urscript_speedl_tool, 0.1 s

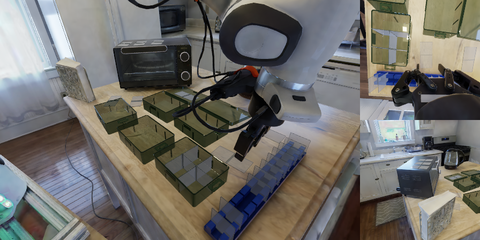R 157 327 359, -15 98 15, 70 0 71, 66. Camera 384, -2 54 84, 100 4 0

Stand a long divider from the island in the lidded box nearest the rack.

speedl(in_tool([0.000, -0.007, 0.006, 0.03, -0.04, 0.05]), a=5)
rq_move(64)
